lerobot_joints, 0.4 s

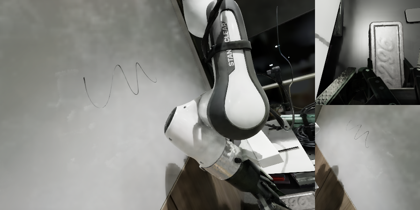R joints 11 27 26 -136 -3 132 22, 261 260 38, -49 -16 -86, -29 96 -1, 47. Camera 216 595 444, 61 -78 -18, -76 -49 -43
{"j1.pos": 11.3, "j2.pos": 26.9, "j3.pos": 25.6, "j4.pos": -135.8, "j5.pos": -2.6, "j6.pos": 132.1, "j7.pos": 22.4, "grip.pos": 53}

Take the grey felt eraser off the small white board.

{"j1.pos": 12.7, "j2.pos": 30.5, "j3.pos": 24.1, "j4.pos": -134.4, "j5.pos": -3.8, "j6.pos": 134.7, "j7.pos": 22.8, "grip.pos": 15}
